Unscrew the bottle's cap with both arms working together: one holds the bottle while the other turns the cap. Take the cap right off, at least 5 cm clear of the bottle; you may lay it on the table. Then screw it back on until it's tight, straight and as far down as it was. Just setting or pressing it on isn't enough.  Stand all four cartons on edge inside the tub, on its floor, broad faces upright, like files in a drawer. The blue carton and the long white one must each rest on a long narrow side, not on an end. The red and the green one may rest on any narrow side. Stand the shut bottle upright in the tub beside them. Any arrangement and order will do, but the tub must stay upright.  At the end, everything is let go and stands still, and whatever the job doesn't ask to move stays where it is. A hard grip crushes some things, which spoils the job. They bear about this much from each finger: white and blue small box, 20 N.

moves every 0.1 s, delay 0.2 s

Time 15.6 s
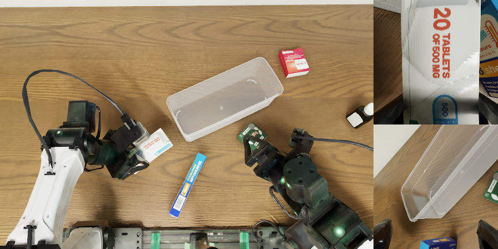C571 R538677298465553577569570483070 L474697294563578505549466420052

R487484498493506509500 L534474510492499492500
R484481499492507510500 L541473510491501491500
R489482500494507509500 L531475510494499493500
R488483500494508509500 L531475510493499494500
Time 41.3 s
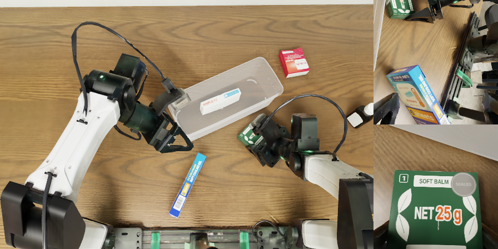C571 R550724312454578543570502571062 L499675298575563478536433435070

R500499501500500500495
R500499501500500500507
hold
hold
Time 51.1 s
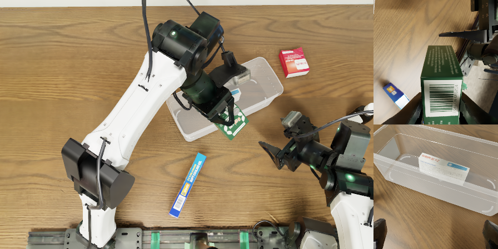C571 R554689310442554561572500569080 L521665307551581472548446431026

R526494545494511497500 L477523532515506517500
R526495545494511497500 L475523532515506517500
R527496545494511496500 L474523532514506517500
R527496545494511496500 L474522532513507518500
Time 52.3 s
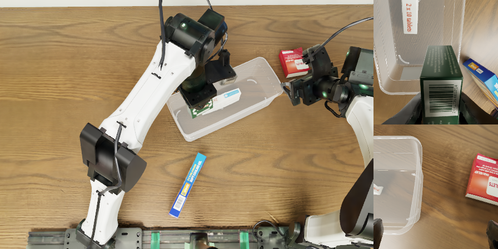C571 R576693349467576557590507543085 L505680324509599493544490411026

R525506543493511495507 L489506519506502507500
R522508537493510496500 L492504516505501505500
R517515529494509495500 L493504515504500504500
R512519521495508495500 L493504515504500504500
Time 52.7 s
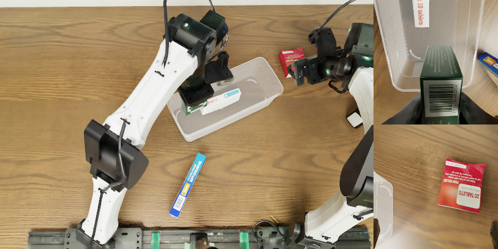C571 R584696361477582553595506532092 L503682326503600496542495409026

R508522515495507496500 L494504514504500504500
R504519514496505497500 L494504511503500503500
R502513513498503497500 L496503507
R500509512500502497500 L498501503
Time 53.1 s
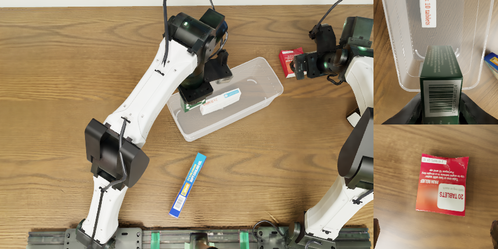C571 R588704364484586548597505524092 L502682329501600498542498409026

R499507511
R498508509500501498500
R497511506
R496514505498501499500
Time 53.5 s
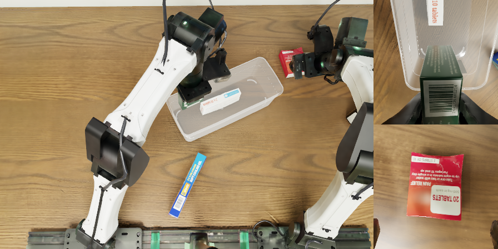C571 R589706366488586549598502521092 L501683330500600499542499409026

R496514504
R496513503497500500500
R496512501497500500500
R495510501
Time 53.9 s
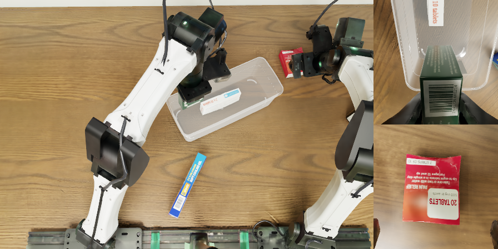C571 R589708367490587549598501520092 L501683330500600500542500409026

R495508501
R495508501
R495508501
R496506501
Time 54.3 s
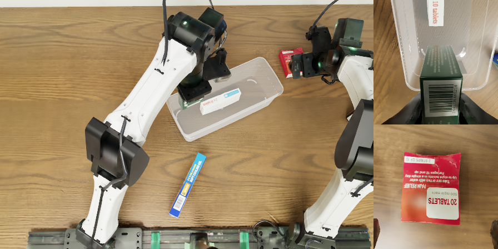C571 R589709367490587548598501519092 L501683330500600500542500409026

R498503502
R499499502
R500498502
R500497502
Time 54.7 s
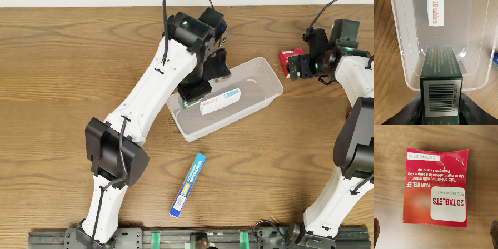C571 R588711367489588546598502520092 L501683330500600500542500409026

R500497502
R500497502
R500497502
R500498502
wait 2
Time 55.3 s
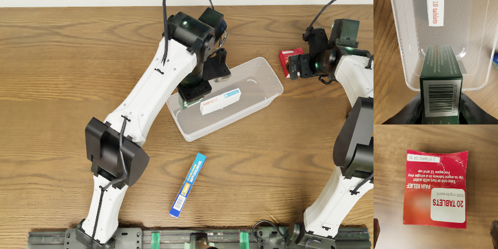C571 R588711367489588547598501520092 L501683330500600500542500409026

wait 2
R499506502 L496508496498500502500
R498512504499501500500 L493515492496500503500
R497520509499502500500 L492526493497500503500
R496524514500503500500 L494530497
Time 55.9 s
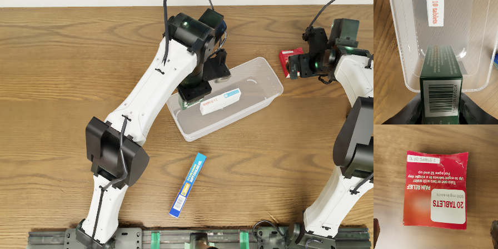C571 R587712367489588546598502520092 L501686329499600497542498409025

R497523515 L494531498
R498520513 L495526499503500499500
R501511510 L495512499504500499500
R501508510 L496508499503500499500
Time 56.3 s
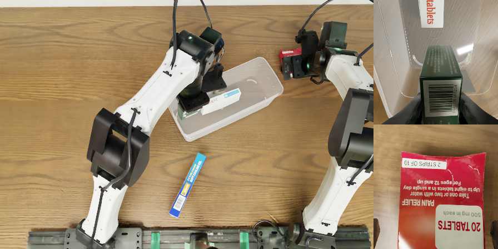C571 R586721371489589545598503518092 L500703329497600495542496409025

R501506511 L497506501504500498500
R500507510 L497506502504500498500
R500507507 L496504500
R500505507 L497501501
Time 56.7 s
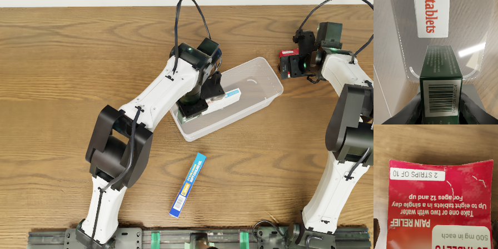C571 R586724374490589545598503518092 L500710329498600496541497409025

R501503507 L498500502
R501503506502501499500 L498499502
R501503504 L497498501
R501503502 L497499501
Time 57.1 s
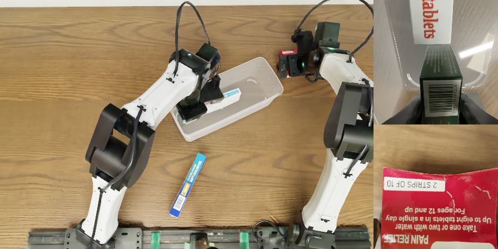C571 R586725375490588546598502517092 L500714329499600497541498409025

R500503501 L497501501
R501503501 L497502501
R501503501 L497501500
R500503500500500500495 L497501500501500500523
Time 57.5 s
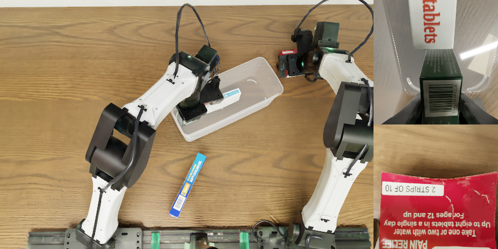C571 R586725376491588547599501517092 L500715329499600498541498409025

R500503499500500500495 L497501500501500500523
R500503499500500500494 L496499500501500501512
R500503498500500500494 L496498500
R500503497499500501494 L497497500
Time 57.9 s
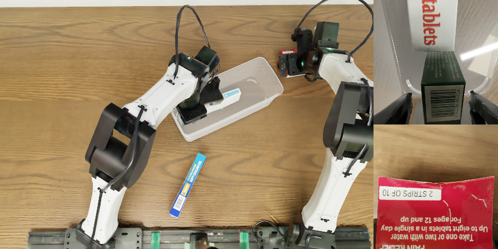C571 R586725377491588548599501517086 L500716329499600498541498409048

R499503496499500501494 L497497500
R499503497499500500494 L497496501
R500503496499500500494 L498496501
R500503496499500500494 L498496501
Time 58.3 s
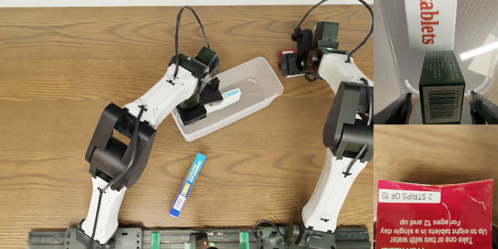C571 R586725377491587548599501517077 L500716329499600498541498409048

R500503496499500500494 L499495502
R500503496499500500494 L499495502
R500503496498500500494 L500496502
R500503496498500500494 L500497501
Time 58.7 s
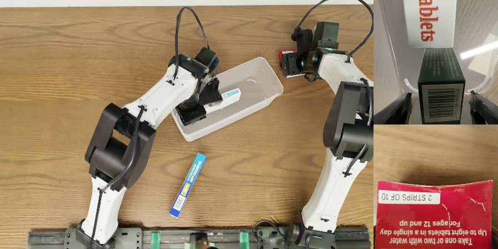C571 R586725377491587548599501517069 L500716329499600498541499409048

R500503496498500500494
R500503496498500500495
R499502497499500500507
R500502497
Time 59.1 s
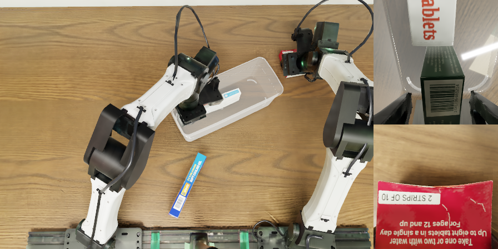C571 R586725377491587548599501517067 L500715329499600499541499409048

R499502497
R499502497
R499502498
R500502498
R500502498
R500502498
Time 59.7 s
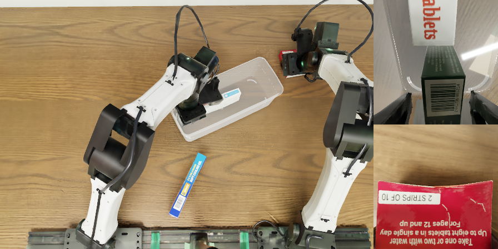C571 R586725377491587549599501516067 L500715329499600499541499409048

R500502499
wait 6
R500493500500499500500 L500496501500500499500
R500485501502499500500 L501492501501500498500
R500470501505499500500 L502484502503500497500
R500455502508499500500 L503477502505500497500
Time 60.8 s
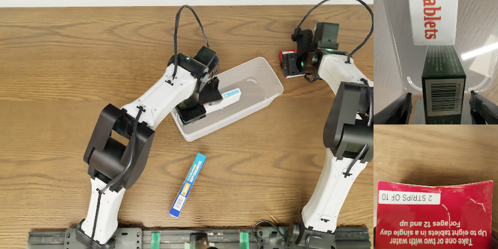C571 R586725376491587548599501517067 L499715329499600499541500409048

R498436500514497502500 L503468501507500496500
R496418502520496503500 L503463500508501495500
R496420511521496503500 L502474498505501496500
R499430520520497502500 L501489496
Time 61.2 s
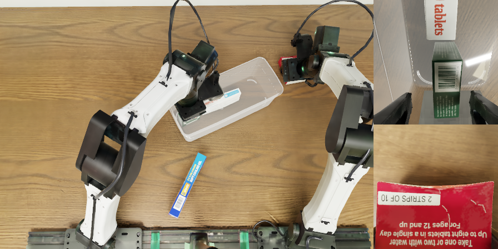C571 R584722368489589545598504518067 L500705331505600508542505409048

R498426513521495503500 L503486495501500498500
R496417501523493505500 L505475495504500495500
R498419505523494504500 L506475497504500495500
R500427515522495502500 L506482497503500496500
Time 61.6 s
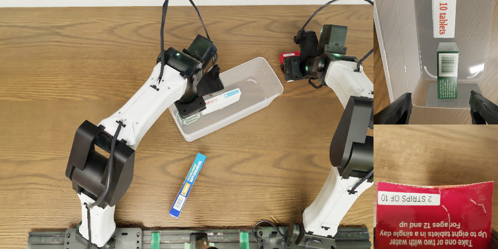C571 R581712366484585551598506521067 L500698331507599512542508409048

R498433510520495502500 L513491497499499494500
R496434501520494503500 L520493497497498491500
R496422498523493503500 L525488497497497487500
R498425505522494502500 L523489498498497489500
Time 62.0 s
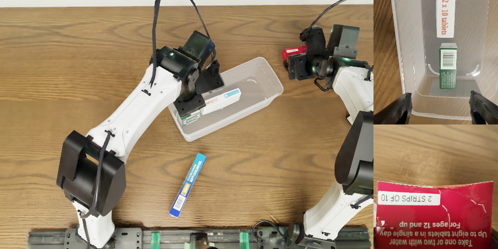C571 R580703364479579558597507525067 L501693330512598516542509410048

R494431497523493502500 L529489498496496486500
R491441486523492503500 L537487499494495483500
R490445480522492503500 L539488499494495482500
R489445478523492502500 L540492498492495482506
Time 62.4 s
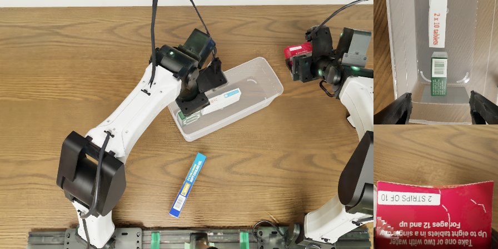C571 R577693359474571566595507530067 L506690330521597514546502411048

R487450475524491502500 L540498497489496483506
R486456470523491502500 L543498497488496482500
R491459482519493501500 L536504497490498487500
R490462482519493500500 L536506495488498487506
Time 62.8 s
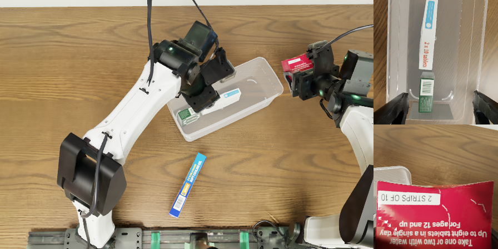C571 R573689348468561573593506536067 L514685331536592511550491414054

R490465479521492500500 L540504495488498486506
R488469471522491500500 L544502496487498484500
R488475472523491500500 L545502494485499484506
R488482474523491500500 L546501494484500483506
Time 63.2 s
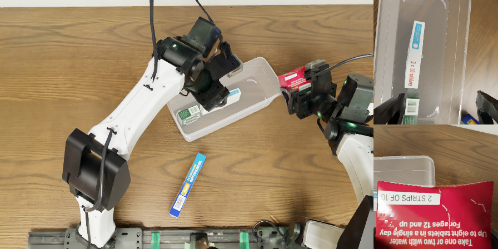C571 R570689337463553577591504541067 L521683331547588506551479416059

R489488475520491500500 L545501494484500483500
R490491477519492499500 L550500492482500482506
R491488481519493498500 L552499491481501482506
R494483489516494498500 L544501491483502485500
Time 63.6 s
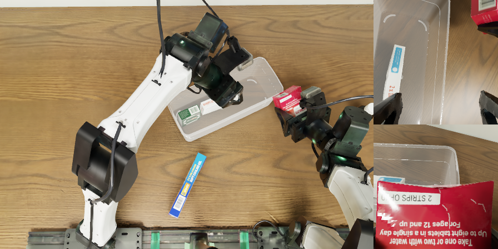C571 R566695326458541581588499547067 L531681331560580499548463420068

R498476499513495498500 L539502490483503487505
R501470507513496498500 L536502492484503488505
R502468509513497497500 L535502492485503489500
R502469509512498497500 L532504491486503490500
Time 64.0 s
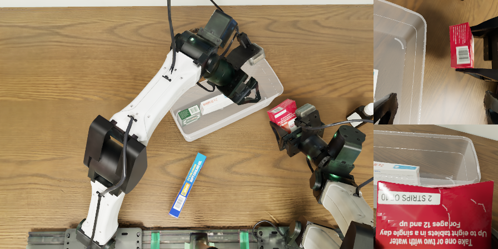C571 R564698321455538581587498550067 L541679331570570490542448426075

R503470509512498497500 L528505491488503492500
R503470509512498497500 L525506492489503493500
R502474508510498498500 L523507493490503494500
R502480507507499498500 L523507493490504495500
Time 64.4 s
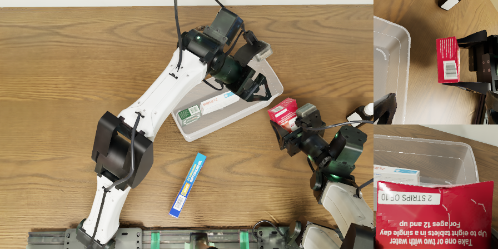C571 R564695322455535582586495550067 L546678330575564484537439430075

R502484507505500498500 L523508493490504495500
R502489506504500499500 L522508492490504495500
R502495503 L519510491490503496500
L517510492492503497500
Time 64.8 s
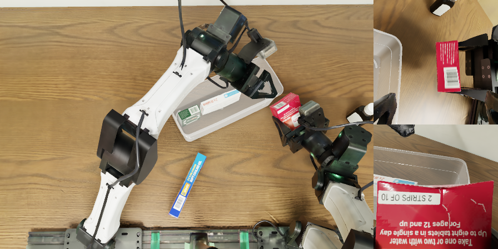C571 R564691323454530583586490551067 L549677330578560481533435432075

L515510493493503498500
L514511493494503499500
R500502501 L513512493494503499500
R500502501 L513513493494503499500
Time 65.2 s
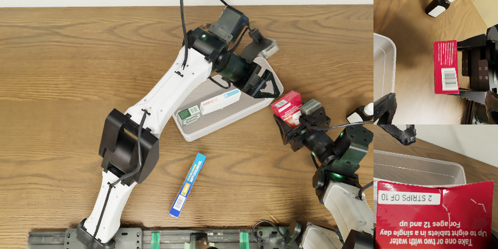C571 R564690324454530584586490551067 L550676330579558480532433433075

R500502501 L510512493495502500500
L506506496497501500500
L502499499
L501497501
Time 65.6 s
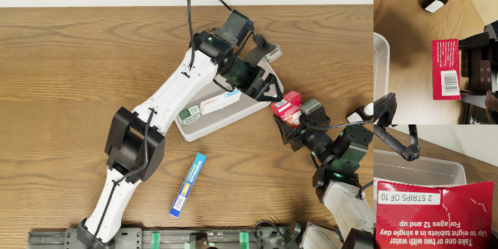C571 R564690324454530584586490551067 L553680328578557475531430436075

hold
hold
hold
hold
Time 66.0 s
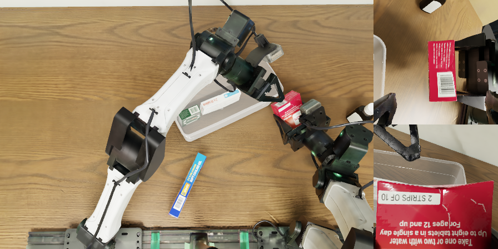C571 R564690324454530584586490551067 L554679328579556475530429436075

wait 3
L504503498
L508505496501500501500
L513509492500500503500
L517514488500500504500
L512513492500499504500
L510513495500498504500
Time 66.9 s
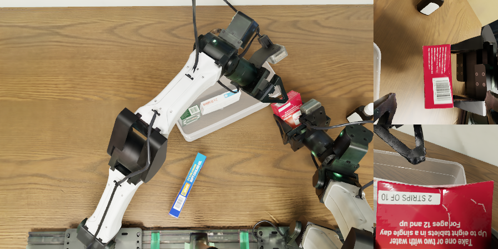C571 R564690324454530584586490551067 L558680326579556475529430435075

L508515497499498504500
L506516498499498504500
L506517497499498504500
L505514497499498503500
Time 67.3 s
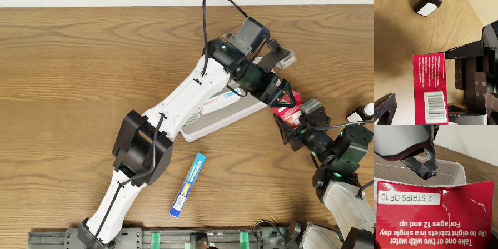C571 R564690324454530584586490551067 L561681325578557475530431434075

L504514496499498503500
L503516495498499504500
L503519495497499505495
L504519495498499504495
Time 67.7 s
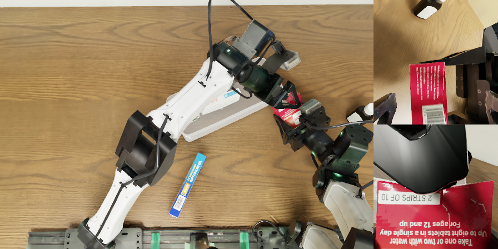C571 R564690324454530584586490551067 L564682325579556476529431433075

L503516497498499504494
L500511497499499503494
L499510498499499503494
L498509498499499503494
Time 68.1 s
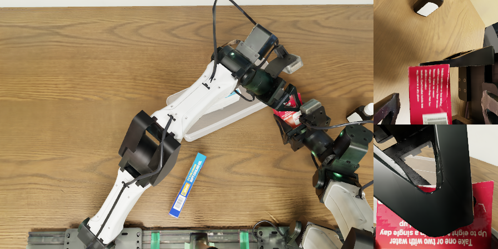C571 R564690324454530584586490550067 L566684324579557475530431434066

L498509498499499503494
L498509498499499503494
L498509498499499503494
L498508498499499502494
